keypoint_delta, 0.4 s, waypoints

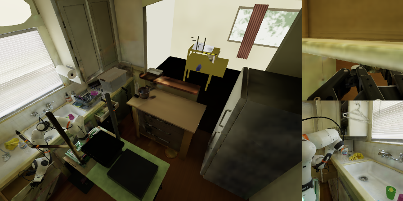R -1288 1738 570, -46 78 -42, 37 60 71, 29. Camera 1755, 0 64 76, 100 0 0

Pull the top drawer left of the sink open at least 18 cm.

R544501480530517505509483462
